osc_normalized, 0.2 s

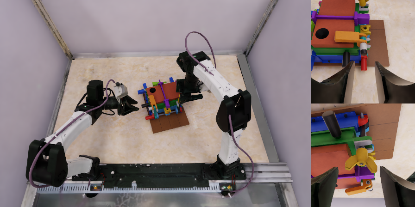R 328 -116 152, -2 1 -100, -99 -11 2, 66. L 270 97 180, 22 -94 -25, -97 -24 6, 32. Camera -159 -17 945, 49 3 -87, 0 -100 -3

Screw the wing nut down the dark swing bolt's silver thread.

[0.003, 0.005, 0.009, 0.012, -0.002, 0.214, -0.56, 0.000, 0.000, 0.000, 0.000, 0.000, 0.000, 0.24]
